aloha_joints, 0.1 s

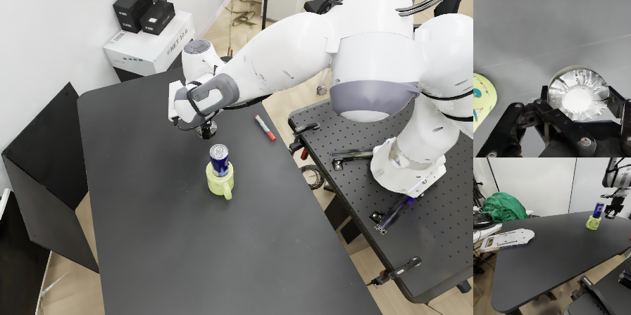R joints -1 49 -41 -110 50 140 127, 453 -411 80, 2 -3 -100, -34 -94 2, 72. Camera 617 196 894, -22 -48 -85, -91 42 0
[-0.021, 0.856, -0.720, -1.918, 0.870, 2.447, 2.217, 0.82]

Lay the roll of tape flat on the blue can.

[0.103, 0.702, -0.832, -2.028, 0.752, 2.366, 2.249, 0.37]
